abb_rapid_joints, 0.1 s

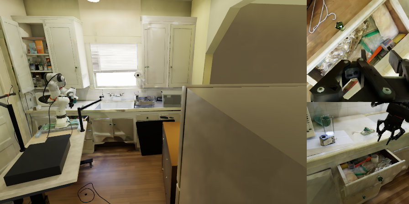R joints -6 -22 -12 -167 26 148 18, 345 -57 290, 15 27 -95, 82 51 27, 40. Camera -2189 -565 1070, 90 -33 -30, -35 -94 0
MoveAbsJ [-5.8,-22.2,-11.8,-167.2,25.8,148.0,17.7], vmax, fine, tool0;
g_MoveTo 39.8;

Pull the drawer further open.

MoveAbsJ [-1.9,-9.7,-14.3,-164.1,39.1,154.5,19.5], vmax, fine, tool0;
g_MoveTo 39.7;
